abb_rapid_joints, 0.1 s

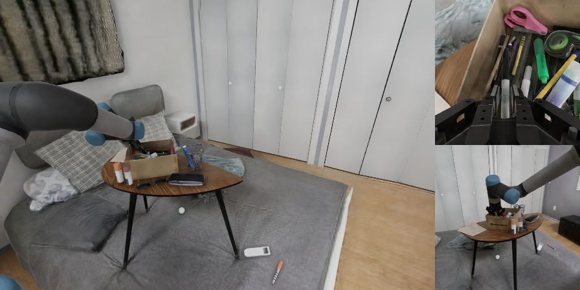R joints -173 -41 70 -141 -114 57, 829 138 82, 39 -37 -85, -79 -61 -10, 18. Camera -145 -395 572, 90 14 -41, 14 -99 -2
MoveAbsJ [-172.8,-41.1,70.0,-140.8,-114.2,56.7], vmax, fine, tool0;
g_MoveTo 18.1;

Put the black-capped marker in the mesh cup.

MoveAbsJ [-172.7,-41.0,69.8,-140.7,-114.2,56.6], vmax, fine, tool0;
